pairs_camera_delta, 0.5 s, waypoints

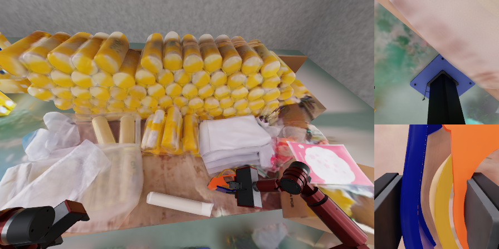R 207 307 637, -44 42 79, 14 -84 53, 31. L -406 367 468, -5 61 79, 69 -55 47, 78. Camera 740, 6 -61 -79

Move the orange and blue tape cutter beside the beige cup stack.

R: position x=+1 y=-10 z=-9 rotation rx=+0.1 ry=+0.0 rz=+0.1 grip=-9 | L: grip=-1
